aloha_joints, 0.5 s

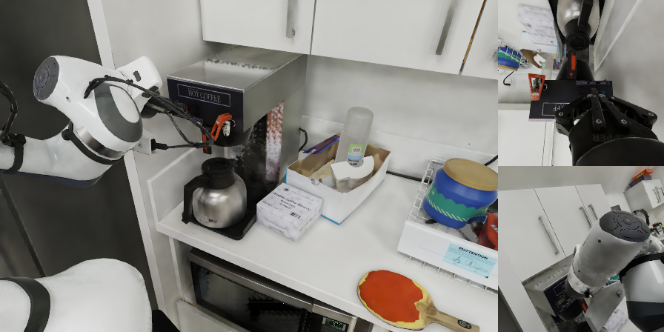R joints -32 -45 82 -144 4 185 47, 431 448 375, 85 22 -49, -26 97 0, 0. Camera -6 -202 703, 61 58 -54, 69 -72 0
[-0.557, -0.785, 1.437, -2.515, 0.074, 3.221, 0.822, 0.00]

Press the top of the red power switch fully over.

[-0.599, -0.760, 1.457, -2.486, 0.062, 3.226, 0.813, 0.00]
